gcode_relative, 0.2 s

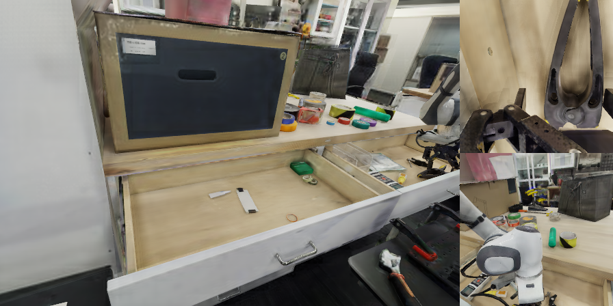R 348 -503 -124, -23 -3 -97, 95 -20 -22, 79. Camera 33 705 311, 78 -42 -47, -43 -90 10

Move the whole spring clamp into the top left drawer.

G91 G1 X-0.1 Y-0.1 Z-0.3 A0.0 B0.2 C0.0 S77.9
